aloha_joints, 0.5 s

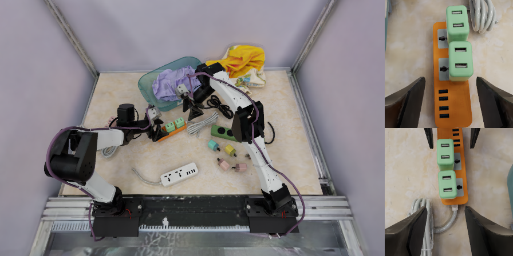R joints 27 149 146 -86 -54 -88, 386 28 106, -37 73 -57, 89 45 -2, 51. L joints -8 95 37 20 48 30, 343 137 62, 41 -82 -41, -89 -45 1, 65. Camera -112 -22 857, 49 3 -87, 0 -100 -3
[-0.148, 1.664, 0.650, 0.352, 0.842, 0.519, 0.75, 0.480, 2.598, 2.555, -1.505, -0.951, -1.539, 0.58]

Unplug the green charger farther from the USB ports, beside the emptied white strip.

[-0.138, 1.904, 0.538, 0.797, 0.867, 0.458, 0.67, 0.478, 2.578, 2.526, -1.486, -0.947, -1.529, 0.59]
